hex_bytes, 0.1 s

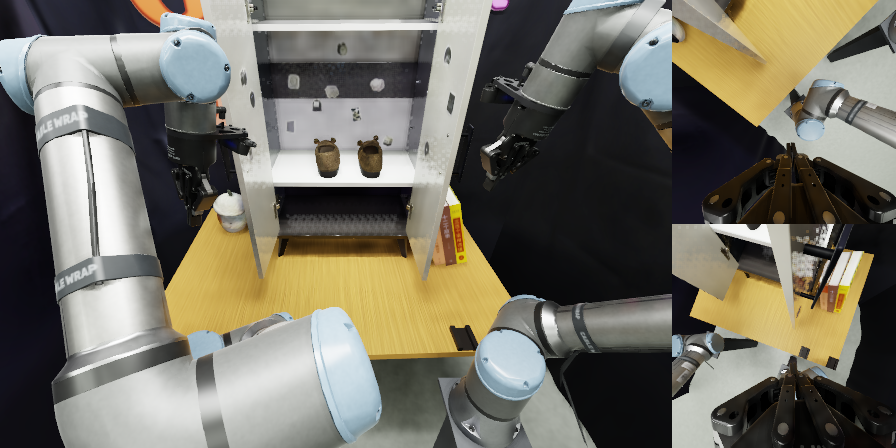R 305 283 546, -17 97 15, 92 11 38, 0. L -269 324 484, -18 97 -14, 72 3 -70, 4. Camera 791, 0 57 82, 100 0 0

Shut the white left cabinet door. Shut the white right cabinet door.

8198137EE81181E7D9FFF7DE7CC7D67F7808805F6D
